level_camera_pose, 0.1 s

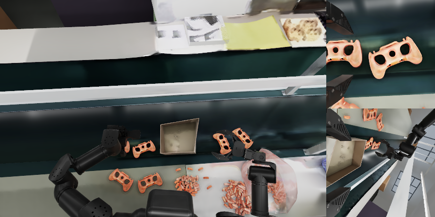R 281 1068 353, -91 23 35, 23 -41 88, 108. L -222 1245 378, 0 100 0, -2 0 -100, 97. Camera 1287, 1 89 46, 100 -1 0
R570767338409523535523459588108 L445811344500600500498500400097

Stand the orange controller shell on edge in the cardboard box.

L445814344500600500498500400098
